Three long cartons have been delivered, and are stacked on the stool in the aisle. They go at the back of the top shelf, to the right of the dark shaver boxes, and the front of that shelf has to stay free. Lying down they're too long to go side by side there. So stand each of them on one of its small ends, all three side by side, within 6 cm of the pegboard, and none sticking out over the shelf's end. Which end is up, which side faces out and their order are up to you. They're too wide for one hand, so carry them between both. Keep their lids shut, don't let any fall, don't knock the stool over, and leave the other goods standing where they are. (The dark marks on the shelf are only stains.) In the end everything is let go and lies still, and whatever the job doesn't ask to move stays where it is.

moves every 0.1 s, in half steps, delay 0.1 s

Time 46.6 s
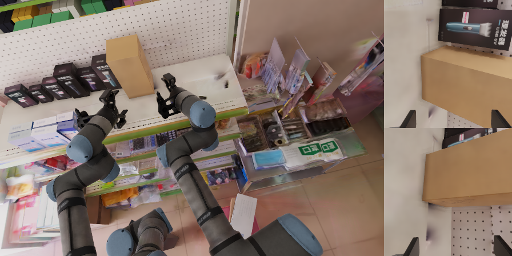C563 R453684392449547572486413547088 L408683379512546588486413547088

R534514463487498496500 L525520459486498498500
R534514463487498496500 L525520459486498498500
R532514464488498498500 L527522460488498498500
R532516464488498498500 L527522460488498498500
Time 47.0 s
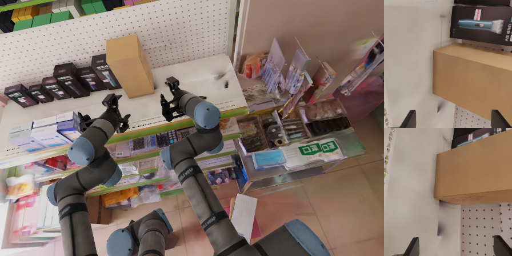C563 R456686388449552569484416552088 L411685374512550585485416552088

R532518464490500497500 L527524462490498497500
R534518463490500497500 L527524462490498497500
R534518463490500497500 L525524462489498495500
R534518463490500497500 L525526462489500495500
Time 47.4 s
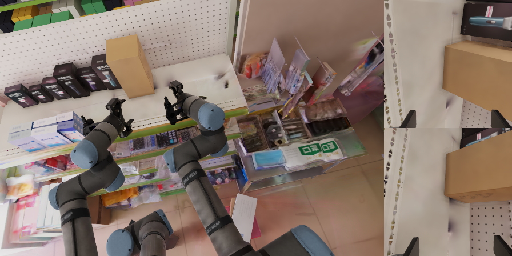C563 R460689384449556566483419556088 L414688370512554583484418555088

R534518463490500497500 L525526462487500496500
R534518465490500497500 L526526464488500498500
R532520466490500497500 L526526464490500497500
R532522466490500497500 L526526466490500497500
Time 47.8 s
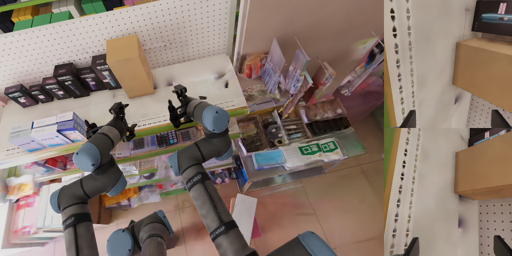C563 R463691380450559563482421559088 L417691366513558581482421559088

R532522466490502497500 L526528466490500497500
R532522466492502497500 L526528466490500497500
R532522466492502497500 L526528468490502497500
R532522466492502497500 L526528468492502497500
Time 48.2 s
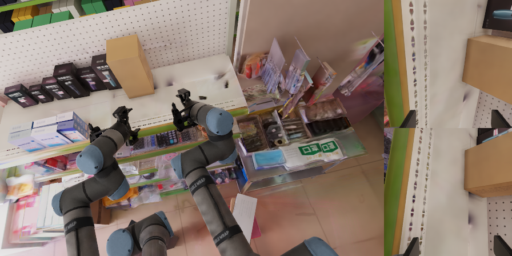C563 R467694376451562561481424562088 L421693362514561578481424562088

R532524466492502497500 L526528468492502497500
R532522466492502497500 L526528468492502497500
R532524466492502497500 L526530468492502499500
R532524466492502499500 L526530470492502499500
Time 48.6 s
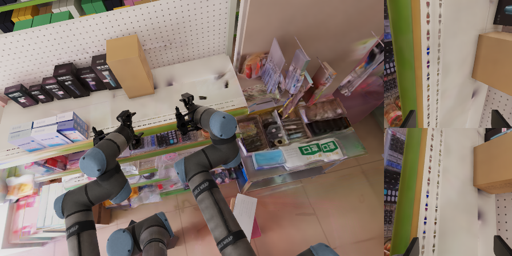C563 R470697372452565559481427565088 L424696358516563576481426565088

R532526468492502499500 L526532470492502499500
R532526468492502499500 L525532473492502499500
R530526468492504499500 L525532473492502499500
R530526468494504499500 L525532473492502497500
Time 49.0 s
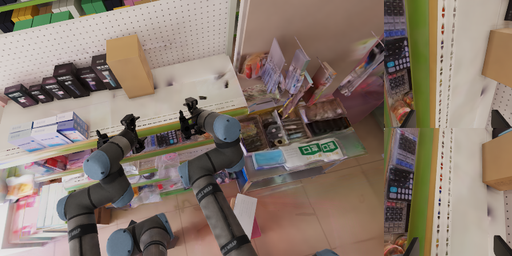C563 R474701368453567557481429568088 L427700355517565574482429568088

R530526468494504499500 L525532473492502497500
R530526468494504497500 L525530473492502497500
R530526468494504499500 L525532473494502499500
R530526468494504499500 L525532473494502499500
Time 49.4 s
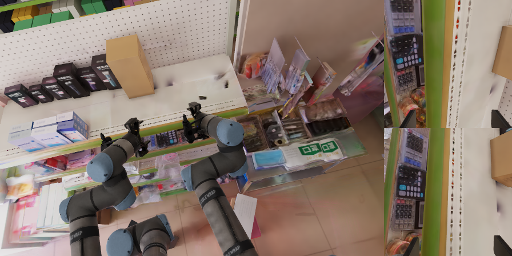C563 R477704364455569556481431570088 L430703352518568571481431570088

R530528468494504499500 L525534475494504499500
R530528470494504499500 L525534475494504499500
R530528470494504499500 L525534475492504499500
R530528470494504499500 L525534475492504499500
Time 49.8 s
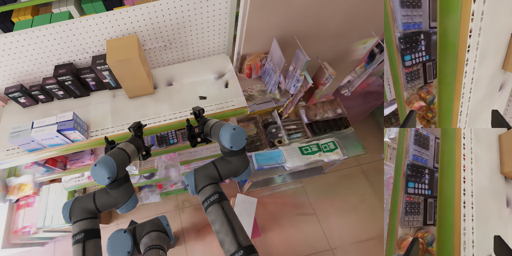C563 R480708361456571555482433572088 L433707349520569569482433572088

R530528470494504499500 L525534475492504499500
R530528470494504499500 L523534475494502499500
R530528470494504499500 L523534477494502499500
R529528472494504499500 L523536477494502499500
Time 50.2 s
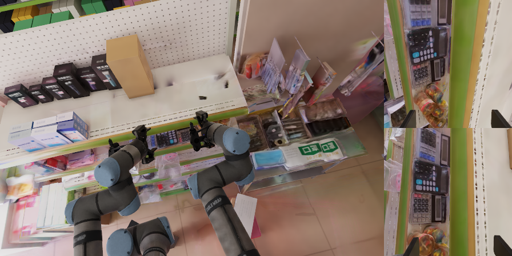C563 R484712357457573554483435574088 L436711346521571567483435574088

R529528472494504499500 L523534477494504499500
R529530472494504499500 L523534477494504499500
R529530472494504499500 L523536477494504499500
R529530472494504499500 L525536477494504499500
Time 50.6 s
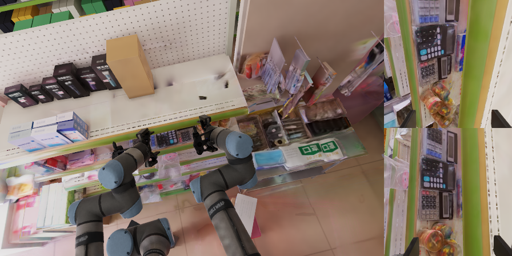C563 R487715354458575552483437576088 L439715344523572565484437576088

R529530472494504499500 L525536477494504499500
R529530472494504499500 L524536479494504499500
R529530472494504499500 L524536479494504499500
R529532472496504499500 L524536479494502499500
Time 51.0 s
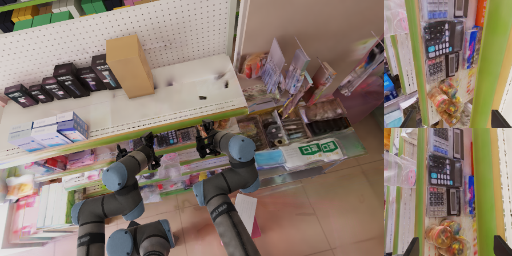C563 R490719351460576551484440578088 L442719341524574563485439578088

R529532472496504499500 L524536479494502499500
R529532472496504499500 L524538481494502499500
R529532472494504499500 L522538481494504501500
R529532472494504499500 L522538481494504501500
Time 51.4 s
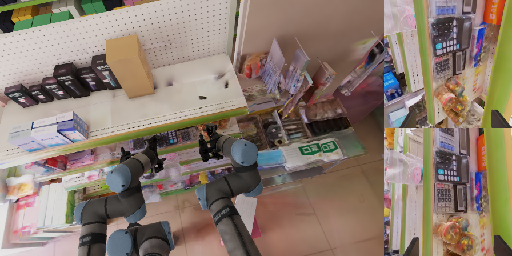C563 R493724348461578550485441580088 L445723339526575561485441579088

R529532474494504499500 L522538481494504501500
R527532474494504501500 L522538481494504499500
R527532474494504501500 L522538481494504499500
R527532474494504501500 L522538481494504499500
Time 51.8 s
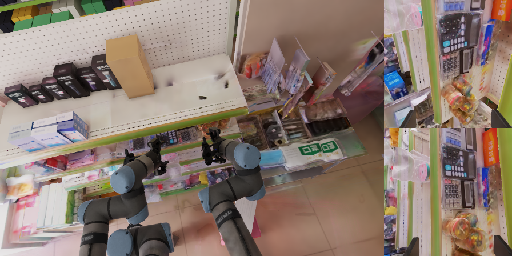C563 R496728345462579548486444581088 L448727337527577558487443581088

R527534474494504499500 L524538481494504499500
R527534474496504499500 L524540481494504499500
R527534474496504499500 L524540481494504499500
R527534474496504499500 L522540481494504501500
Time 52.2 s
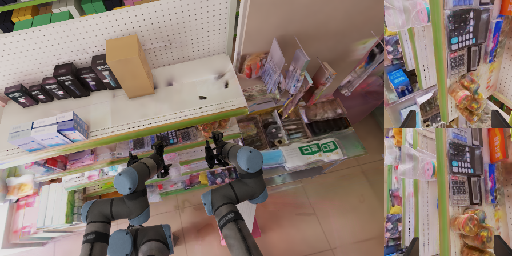C563 R499732342463580547487446583088 L451731335528578556488445583088

R527534474494504499500 L522540481494504501500
R527532474494504501500 L522538481494502501500
R527534474494506501500 L522538481494502501500
R525534475494506501500 L522540481494502499500
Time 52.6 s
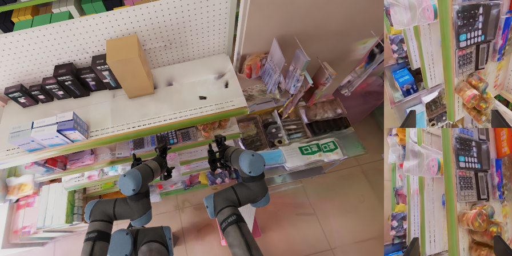C563 R502736339464582546488448584088 L454736332529579554489447584088

R525534475494506501500 L522540481494504499500
R525534475494504499500 L522540481492504499500
R527534474494504499500 L522540483492504499500
R527534474494504499500 L522540483492504501500
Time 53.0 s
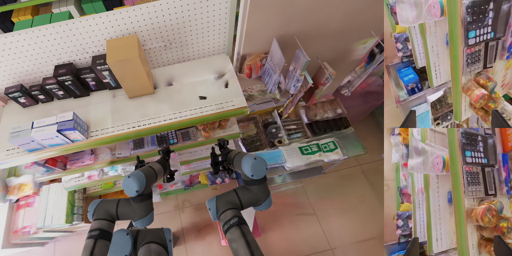C563 R505741336465583544490450586088 L456740330530580551490449586088

R527534474494504499500 L522540483494504501500
R525534477496504501500 L522540483494504501500
R525534477496504501500 L522540483494504501500
R525536477494504501500 L522540483494504499500
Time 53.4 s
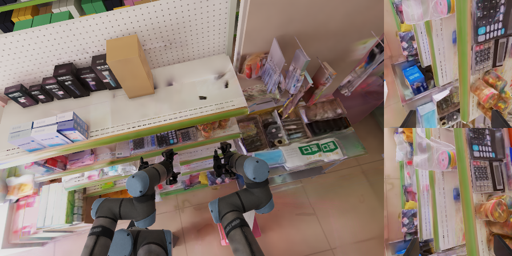C563 R508745333466584543491452587088 L459745328531582548492452587088

R525536477494504501500 L522540481494504499500
R525536475494504499500 L522540481494504499500
R525538475494504499500 L522540481494504499500
R525540475494504499500 L522540483494504501500
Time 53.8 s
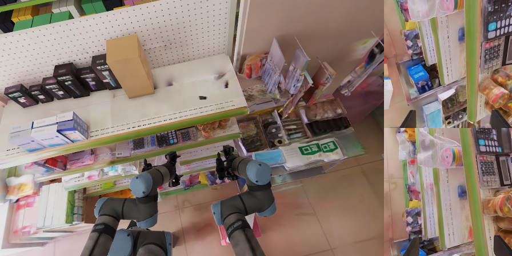C563 R511749331467585541492454588088 L462749327533583546493454588088

R525540477494504499500 L522540483494504501500
R525538477494504499500 L520540483494504501500
R525540477494506501500 L520540483494504501500
R525538477494506501500 L520540483494504501500
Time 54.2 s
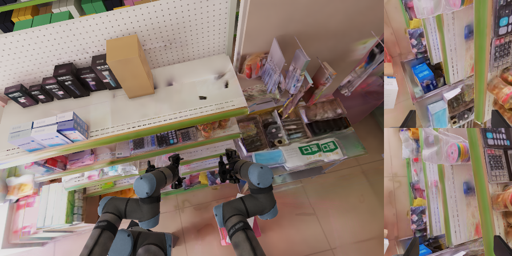C563 R513754328468586540493456590088 L465754325533584543494456590088

R525540477494506501500 L520542483494504501500
R525540477492504501500 L522542483492502501500
R525540475492504499500 L522542483492502499500
R525540475492504499500 L522542483492504499500
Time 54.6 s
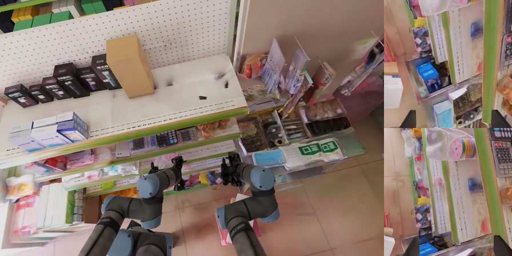C563 R516758326469587538495458591088 L467758323534585541496458591088

R525540475494504499500 L522540483494504499500
R525540477494504501500 L520540483494504501500
R525540477494504501500 L522540483494504501500
R525540477494504501500 L522540483494504501500
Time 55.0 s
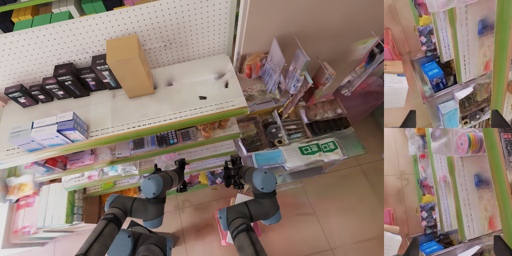C563 R519763323470588536497461592088 L470763321535586538497461592088

R525540477492504501500 L520540483494504501500
R525540477492504499500 L520540483492504501500
R523540477492506499500 L520540483492504501500
R523540475492506499500 L520540483492504501500
